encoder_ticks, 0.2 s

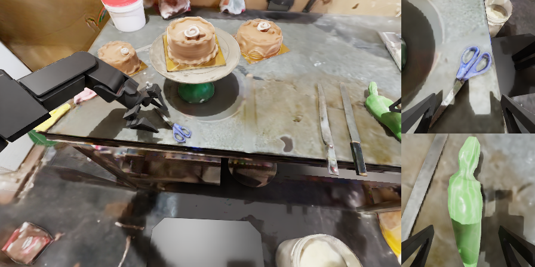R joints -29 49 0 -51 -41 38 66, 585 -581 83, 42 6 -90, 17 -99 2, 83. L joints 51 -40 -63 69 30 -72 -17, 532 167 52, -12 -63 -76, -98 18 1, 84. Torso joints 20. Base. Camera 222 24 511, 49 2 -87, 4 -100 0
1715,2610,2048,1468,1577,2482,2795,83,2625,1598,1334,2838,2395,1226,1860,84,20,0,0,2048

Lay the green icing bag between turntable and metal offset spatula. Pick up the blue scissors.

1692,2599,2074,1525,1615,2507,2741,85,2635,1628,1266,2878,2504,1299,1709,85,20,0,0,2048
